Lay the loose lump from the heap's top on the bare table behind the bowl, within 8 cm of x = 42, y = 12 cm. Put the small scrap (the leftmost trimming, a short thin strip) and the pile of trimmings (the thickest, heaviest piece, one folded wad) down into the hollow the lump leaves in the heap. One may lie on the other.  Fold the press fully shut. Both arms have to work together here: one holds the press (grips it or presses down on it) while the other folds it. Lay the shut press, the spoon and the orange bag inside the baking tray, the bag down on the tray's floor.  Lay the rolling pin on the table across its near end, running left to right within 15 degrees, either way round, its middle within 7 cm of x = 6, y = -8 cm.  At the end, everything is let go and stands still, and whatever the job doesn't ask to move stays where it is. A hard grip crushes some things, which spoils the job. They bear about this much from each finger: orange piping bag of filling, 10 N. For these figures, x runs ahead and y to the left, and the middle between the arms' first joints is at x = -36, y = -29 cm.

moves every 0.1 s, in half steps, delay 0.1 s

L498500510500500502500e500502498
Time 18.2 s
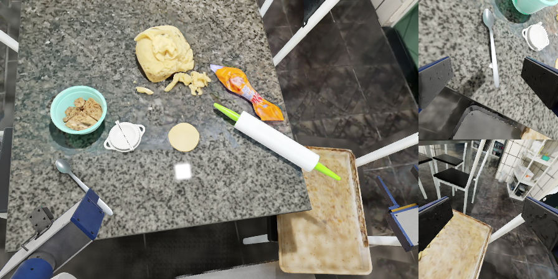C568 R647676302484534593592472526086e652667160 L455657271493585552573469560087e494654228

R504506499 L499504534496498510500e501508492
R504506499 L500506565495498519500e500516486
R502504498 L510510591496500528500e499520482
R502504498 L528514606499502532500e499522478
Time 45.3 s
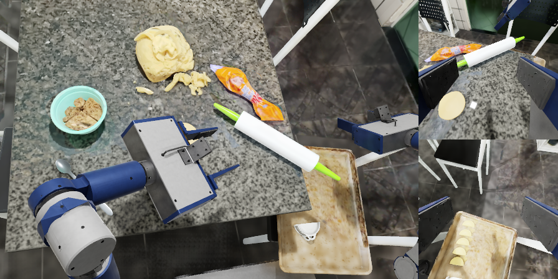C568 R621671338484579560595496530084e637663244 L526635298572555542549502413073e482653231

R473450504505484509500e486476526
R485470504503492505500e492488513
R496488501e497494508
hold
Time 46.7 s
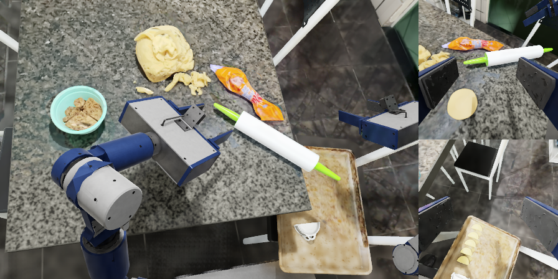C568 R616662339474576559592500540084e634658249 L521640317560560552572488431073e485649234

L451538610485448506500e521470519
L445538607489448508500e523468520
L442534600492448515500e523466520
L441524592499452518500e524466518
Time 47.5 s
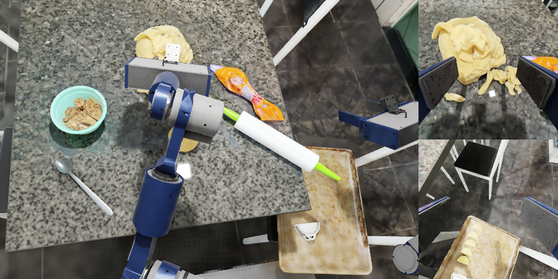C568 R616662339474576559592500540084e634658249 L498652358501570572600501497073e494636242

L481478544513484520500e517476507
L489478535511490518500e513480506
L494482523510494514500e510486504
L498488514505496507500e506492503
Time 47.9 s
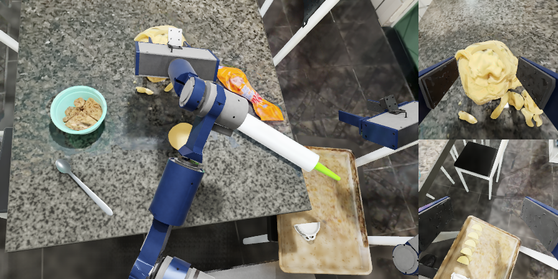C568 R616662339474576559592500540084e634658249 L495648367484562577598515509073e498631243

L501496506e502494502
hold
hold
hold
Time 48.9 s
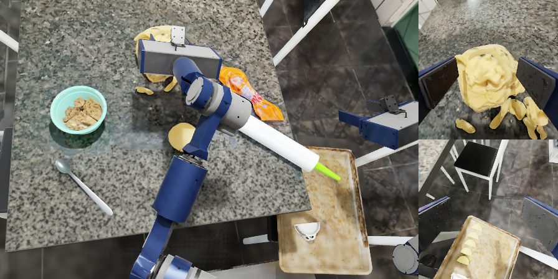C568 R616662339474576559592500540084e634658249 L495649370481560577598517510073e498630244

L499520508
L499520508498500500495
L497518508500500500495
L499516508
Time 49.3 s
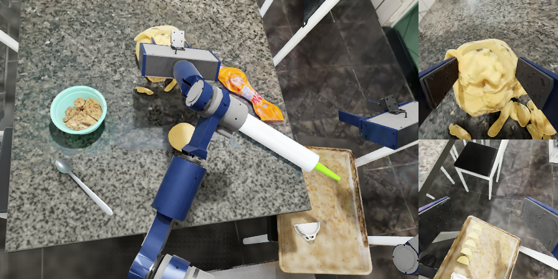C568 R616662339474576559592500540084e634658249 L495654371481560577598517511071e497630244

L499514506
L500508502498500500495
L500504500498500500495
L500502500500500500492
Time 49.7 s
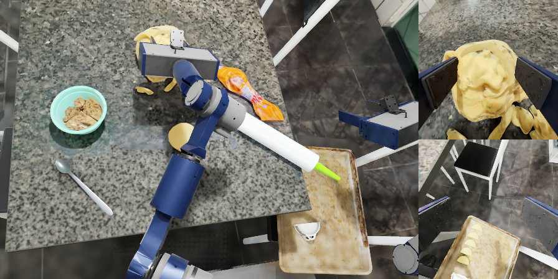C568 R616662339474576559592500540084e634658249 L494655373480560578598517511068e497629244

L500504500500500500492
L500502500500500500492
L502502498500500500492
L502504498500500500492
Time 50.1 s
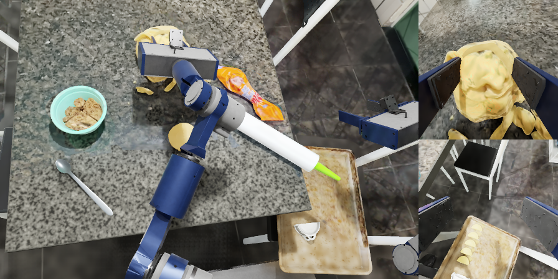C568 R616662339474576559592500540084e634658249 L494655373480559578598518512061e497629245

L502504500498500500492
L500504500498500500492
L500502500500500498492
L500504498500500498492
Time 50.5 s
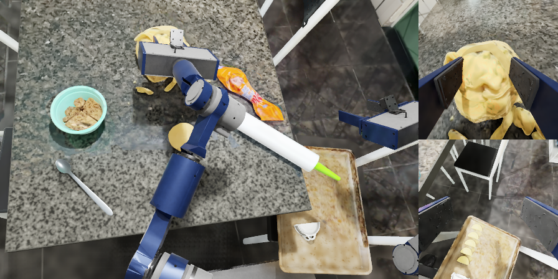C568 R616662339474576559592500540084e634658249 L494655373480560578598518511054e497629245

L500504498500500500492
L500502500500500500492
L500502500500500500495
L500500500500500500495
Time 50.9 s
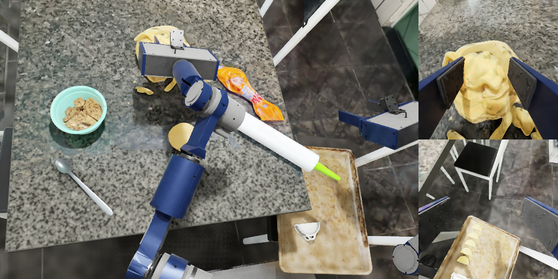C568 R616662339474576559592500540084e634658249 L494655373480559578598518511052e497629244

L500490498500500500506
L501478494
L501474494
L501474496
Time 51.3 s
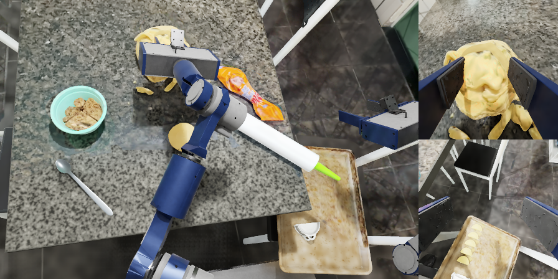C568 R616662339474576559592500540084e634658249 L495654372480560577598518511051e497629245

L496472497
L494472497500500500506
L492472497
L500500500500500500506
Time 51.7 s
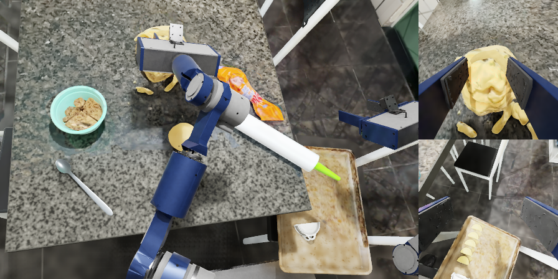C568 R616662339474576559592500540084e634658249 L494649371480561577598518511047e497627245

L500500500
L498492500500500500506
L498494500
L498496500500500500506
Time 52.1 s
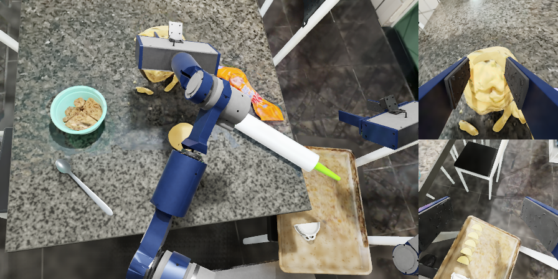C568 R616662339474576559592500540084e634658249 L494648371480561576598518512042e497627245

hold
L500498500502500500506
hold
L500500500500500500506
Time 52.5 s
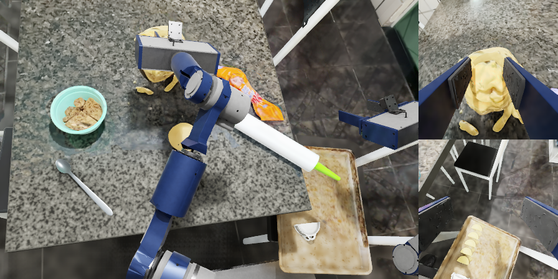C568 R616662339474576559592500540084e634658249 L493648371480561577598517512038e497627245

hold
L500500500500500500506
hold
L500498500500500500506
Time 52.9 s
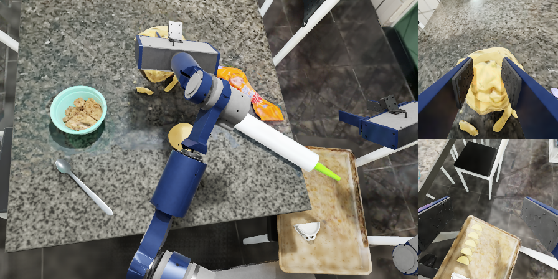C568 R616662339474576559592500540084e634658249 L493648371480561577598517512034e497627245

hold
L500500500500500500506
hold
L500500500500500500506
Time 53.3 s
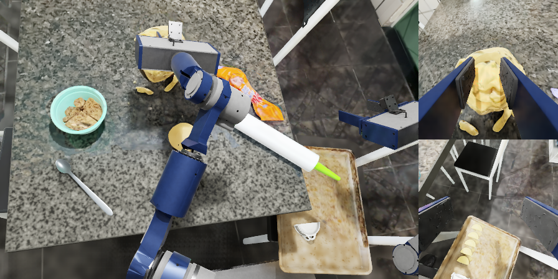C568 R616662339474576559592500540084e634658249 L493648371480561577598517512030e497627245

hold
L500500500500500500506
hold
L500500500500500500506
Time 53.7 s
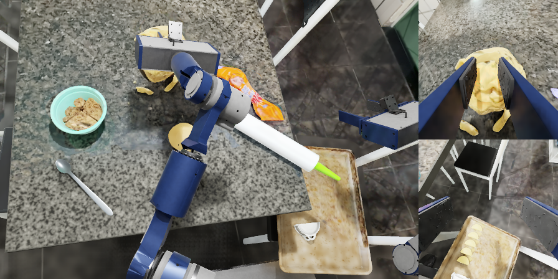C568 R616662339474576559592500540084e634658249 L493648371480561577598517512025e497627245

hold
L500500500500500500506
hold
L500500500500500500506
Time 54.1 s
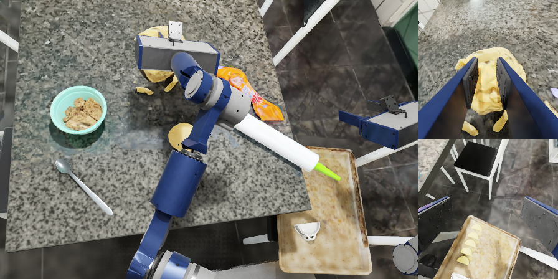C568 R616662339474576559592500540084e634658249 L493648371480561577598517512021e497627245

hold
L500500500500500500506
hold
L500500500500500500506
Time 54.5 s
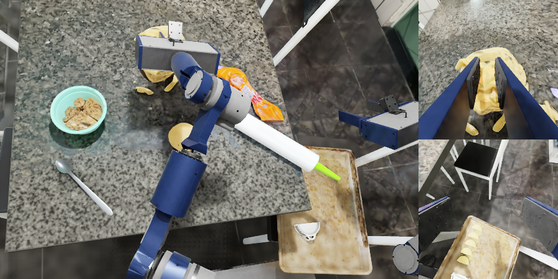C568 R616662339474576559592500540084e634658249 L493648371480561577598517512017e497627245

hold
L500500500500500502506
hold
L498500500500500500506
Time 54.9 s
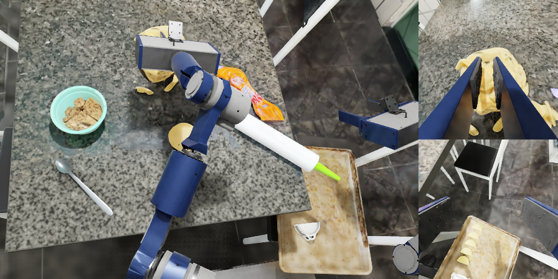C568 R616662339474576559592500540084e634658249 L494648371480561577598517512013e497627245

hold
L500500500500500500506
hold
L500500500500500500506
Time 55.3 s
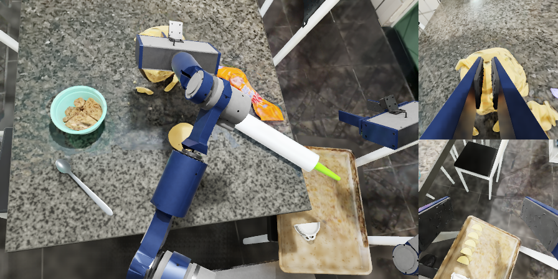C568 R616662339474576559592500540084e634658249 L494648371480561577598518512008e497627245

hold
L500500500500500500506
hold
L500500500500500500506
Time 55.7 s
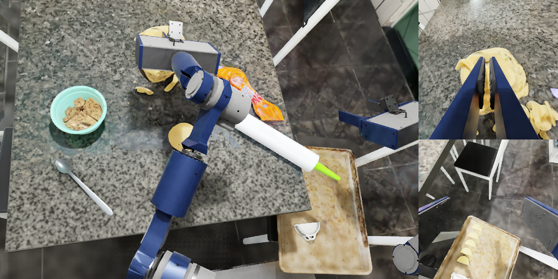C568 R616662339474576559592500540084e634658249 L494648371480561577598518512004e497627245

hold
L500500500500500500506
hold
L500500500500500500506
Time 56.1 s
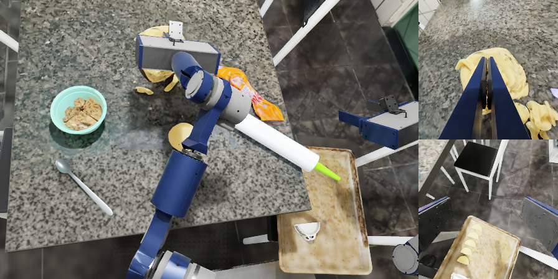C568 R616662339474576559592500540084e634658249 L494648371480561577598518512000e497627245

hold
L500500500500500500540
L500500502500500500540
L500500500500500500540
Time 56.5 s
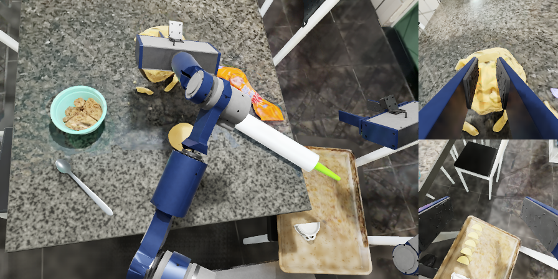C568 R616662339474576559592500540084e634658249 L494648371480561577598518512030e497627245

L500500500500500500536
L500502500500500500520
hold
hold
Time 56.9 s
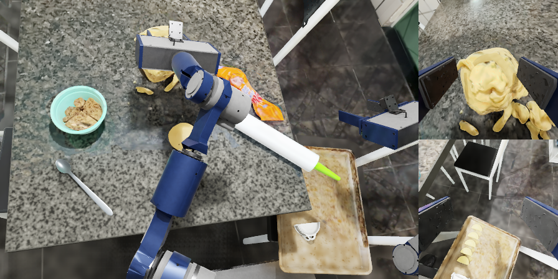C568 R616662339474576559592500540084e634658249 L494648371480561577598518512075e497627245

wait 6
L500506500500494500500
L500512500502490500500
L500512500502490500500
L500508500500494500500
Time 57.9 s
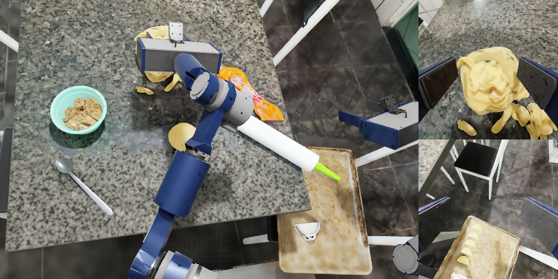C568 R616662339474576559592500540084e634658249 L493649371476560576597517517075e498626245

L500508500500496500500
L500510500
L500510500500496500500
L498510500
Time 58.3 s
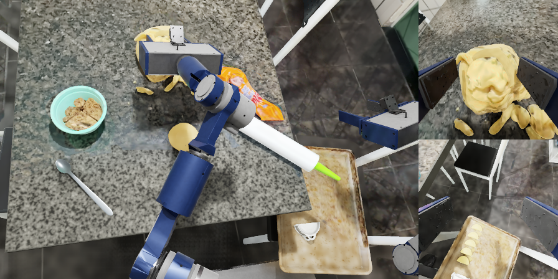C568 R616662339474576559592500540084e634658249 L493651371474560575596517520075e499626245

L500508500500498502500
L500506500500498502495
L500504502500498500495
L500506502500500500495
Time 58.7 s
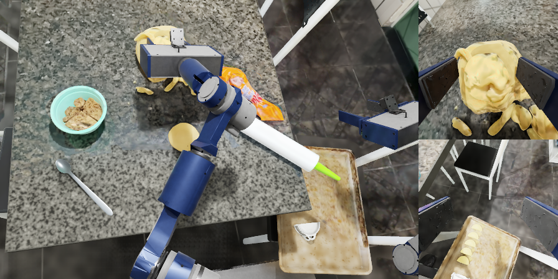C568 R616662339474576559592500540084e634658249 L493653371472560574596518522072e499626245

L500504502
L500504500
L500504500
L500506502
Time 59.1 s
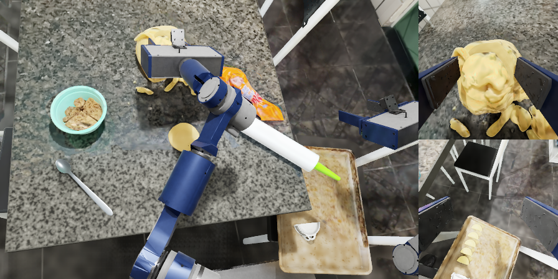C568 R616662339474576559592500540084e634658249 L493654371472560575596518522069e499625245

L500504502
L500504500
L500504500
L500504502
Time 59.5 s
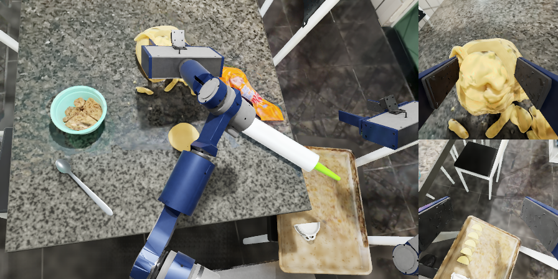C568 R616662339474576559592500540084e634658249 L494654371472560575596518522069e499626245

L498504502
L498504500
L500506500
L500504502
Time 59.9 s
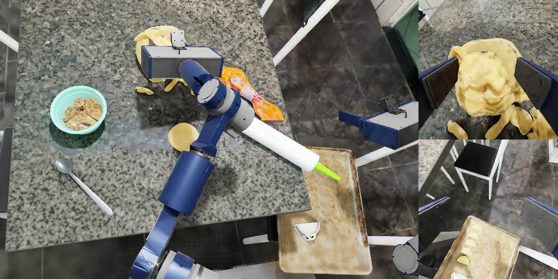C568 R616662339474576559592500540084e634658249 L494655372472560575596517522069e498626245

L500502500500500500495
L500502500500500500495
L500502500500500500492
L500502500500500500492
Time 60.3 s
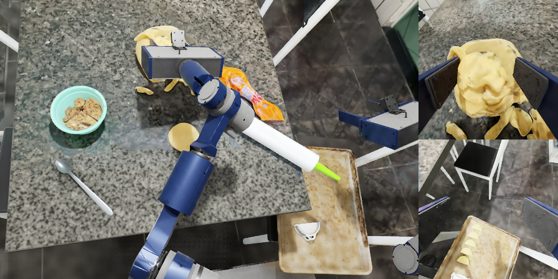C568 R616662339474576559592500540084e634658249 L494655372472560575596517522064e498626245

L500500500500500500492
L500500500500500500492
L500502500500500500492
L500500500500500500492
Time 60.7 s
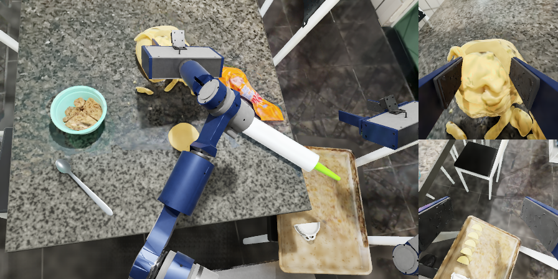C568 R616662339474576559592500540084e634658249 L494655372472559575596517522054e498626245

L498500500500500500492
L500500500500500500492
L500500500500500500495
L498500500500500500495
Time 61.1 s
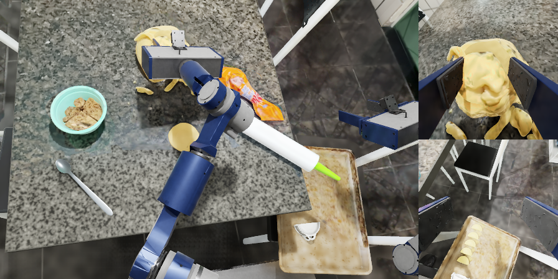C568 R616662339474576559592500540084e634658249 L494655372472559575596517522052e498626245

L500500500500500500506
hold
hold
hold
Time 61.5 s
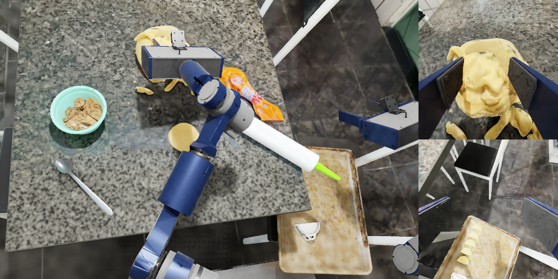C568 R616662339474576559592500540084e634658249 L494655372472559575596517522052e498626245

L500494498
L500486498
L502484498
L502484498
L500490500
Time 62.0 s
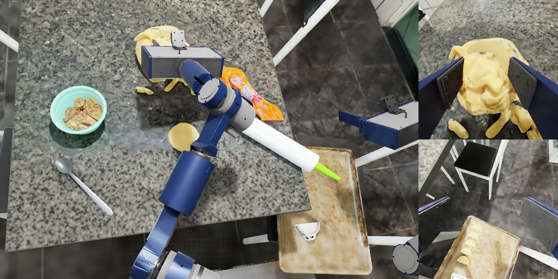C568 R616662339474576559592500540084e634658249 L494654371472560575596518522051e499626245

L500496500
L500500500500500500506
hold
L502498500502500500506
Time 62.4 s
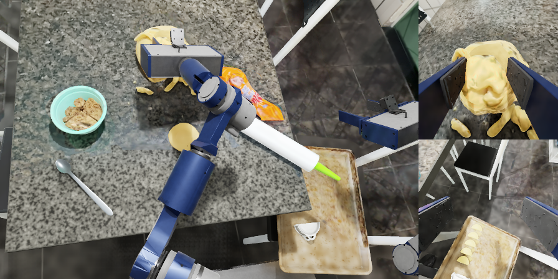C568 R616662339474576559592500540084e634658249 L493653371472560575596518522048e499625246

hold
hold
L500498502500500500506
hold
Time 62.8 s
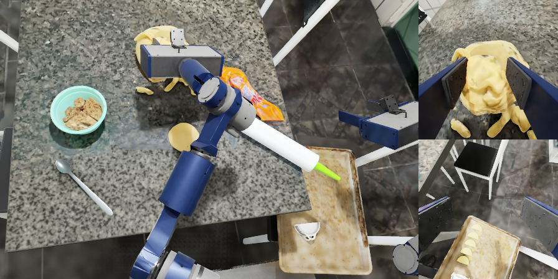C568 R616662339474576559592500540084e634658249 L493653371472560575596518522045e499626245

hold
L500500500500500500506
hold
hold
